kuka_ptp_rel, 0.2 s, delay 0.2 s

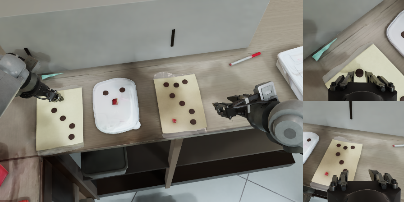R joints 53 8 -89 126 119 -36 39, 497 -255 154, 62 17 -77, 26 -97 0, 53. L joints -46 -70 136 -52 -111 23 36, 676 286 17, 26 -22 -94, -64 -77 0, 29. Camera 118 27 916, 48 -8 -88, -16 -99 0

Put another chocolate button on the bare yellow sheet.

L: PTP_REL {A1 -0.51, A2 -0.01, A3 0.12, A4 -0.19, A5 0.05, A6 0.31, A7 0.24}
L: GRIP(31.4)
